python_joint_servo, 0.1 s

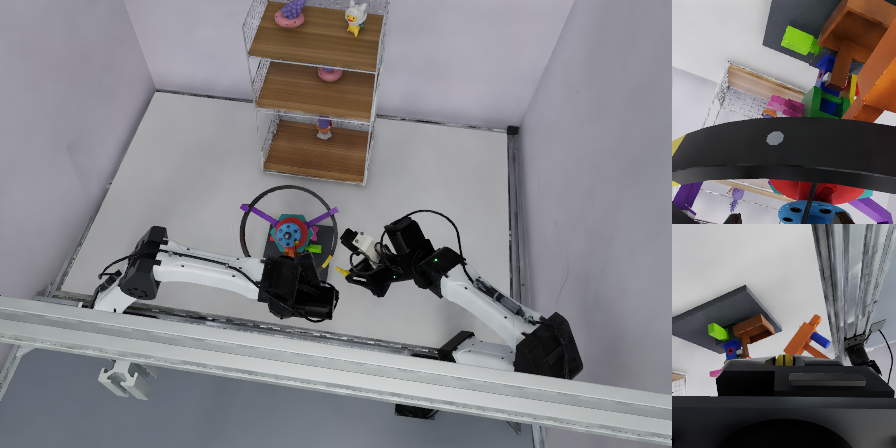R joints 46 58 40 -30 -28 -10, 138 -144 165, 7 75 -65, -93 29 24, 15. L joints -89 126 117 -80 -54 68, 150 -28 187, 82 1 -57, -21 93 -30, 41. Camera -390 -180 1202, 53 7 -84, 15 -99 1
right.servo_j([0.801, 1.004, 0.694, -0.523, -0.492, -0.167])
right.gripper.move(0.015)
left.servo_j([-1.557, 2.195, 2.040, -1.404, -0.950, 1.187])
left.gripper.move(0.041)

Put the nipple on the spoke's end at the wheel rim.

right.gripper.move(0.000)
left.servo_j([-1.558, 2.199, 2.040, -1.423, -0.956, 1.187])
left.gripper.move(0.042)
